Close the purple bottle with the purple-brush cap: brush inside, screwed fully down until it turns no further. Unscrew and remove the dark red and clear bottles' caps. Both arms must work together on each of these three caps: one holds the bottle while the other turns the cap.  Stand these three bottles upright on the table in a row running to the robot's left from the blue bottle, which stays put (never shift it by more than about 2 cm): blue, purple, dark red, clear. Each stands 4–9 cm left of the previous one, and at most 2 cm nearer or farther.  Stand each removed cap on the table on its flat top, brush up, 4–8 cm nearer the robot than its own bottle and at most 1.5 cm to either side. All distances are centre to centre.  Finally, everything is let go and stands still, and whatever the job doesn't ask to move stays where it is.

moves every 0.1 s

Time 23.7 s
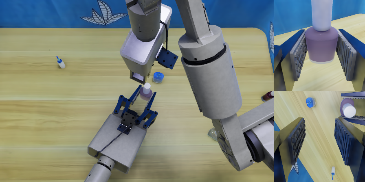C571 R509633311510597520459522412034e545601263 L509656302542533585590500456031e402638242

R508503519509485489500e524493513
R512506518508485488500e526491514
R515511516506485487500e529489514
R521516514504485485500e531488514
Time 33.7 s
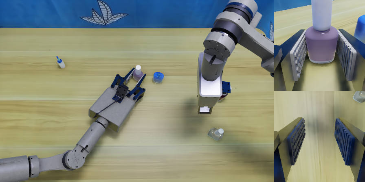C571 R549671302518598503493505400035e600597271 L505690329547532582587500450031e399637244

R500500500500500500500
R500500500500500500500
R503497502500503501500
R500498502
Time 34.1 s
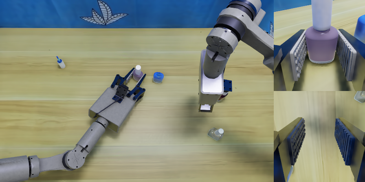C571 R550670303518598503492505400035e600597272 L505690329547532582587500450031e399637244

hold
hold
R500494508500500496500
R501488516500500492500
R498485519500500491500
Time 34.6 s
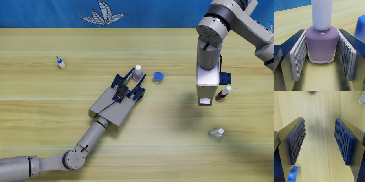C571 R550668306523597503491505401035e596595273 L505690329547532582587500450031e399637244

R498485519500500491500
R498490511500500495500
R498496503
hold
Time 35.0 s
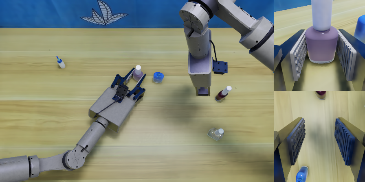C571 R550664311531595503491506401035e587591275 L505690329547532582587500450031e399637244

hold
hold
Re497515497
Re493528493
R498502498e490533491
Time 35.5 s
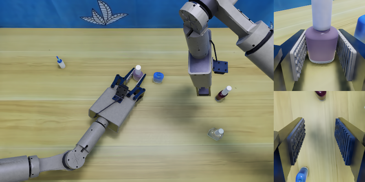C571 R550663311532595503492506401035e586595274 L505690329547532582587500450031e399637244

Re487534489
R501502497e483536487
R502502496e480538484
R503502496e476538483
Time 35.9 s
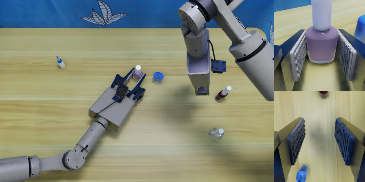C571 R549663312531595505494507400035e580606269 L505690329547532582587500450031e399637244

R504501496e473536481
R504501496e470534480
R505502495e466532478
R506502495e462530476
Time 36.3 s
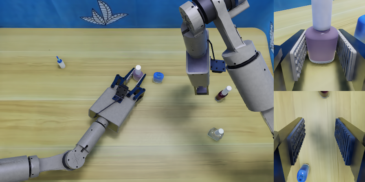C571 R549663312531595505493507400035e572615265 L505690329547532582587500450031e399637244

R506502494e458528474
R505502494e455524474
R505502494
R506502493
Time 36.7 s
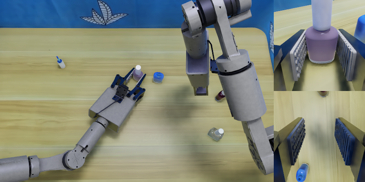C571 R548664312531595504493507400035e564620260 L505690329547532582587500450031e399637244

R506501497e481509489
R504501498e482508489
R503501496
R505501497
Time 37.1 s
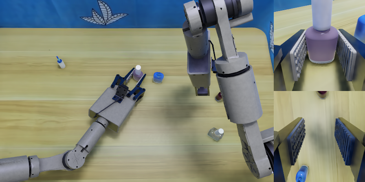C571 R549664311531595503492506400035e561621258 L505690329547532582587500450031e399637244

R504500498
R503500499
hold
hold
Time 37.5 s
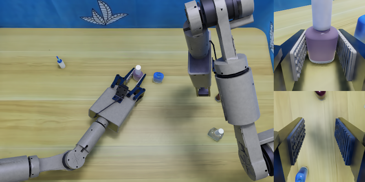C571 R550664311532595503492506401035e559621258 L505690329547532582587500450031e399637244

hold
hold
hold
R513500500502507506500 L500500499499501500517
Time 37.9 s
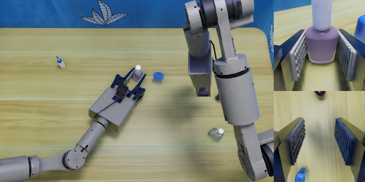C571 R550664311530595503490506401035e560622257 L505690329548532582586500450031e398637244

R525500500504514511500 L499500499499500500517
R536501500503519515500 L493497490500500500515
R539500499502522517500 L488492481500500500505
R537500500501520515500 L487490478
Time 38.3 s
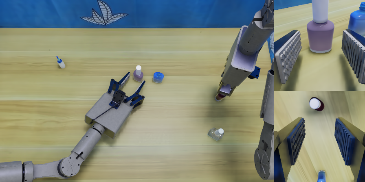C571 R564664311508600501462504408035e570627257 L502688323548533582586500449046e394638243

R532501500500517513500e525506500 L487488479
R517500500500510506500 L492493489
R506500500 L497498497
hold
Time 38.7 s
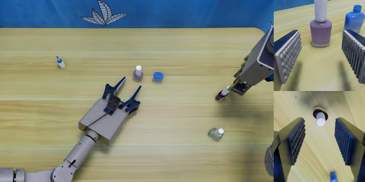C571 R571664311500600500451500413035e575629256 L499686319548533582586500449046e390639243

hold
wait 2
R498516500
R496531501
R497530498
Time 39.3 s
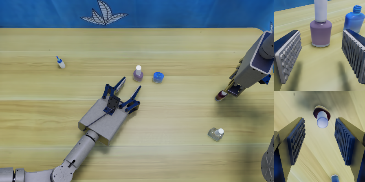C571 R570671312500600501451501413035e575631254 L499686319548533581586500449046e389639243

R499522498
R500512499
R500504499
hold
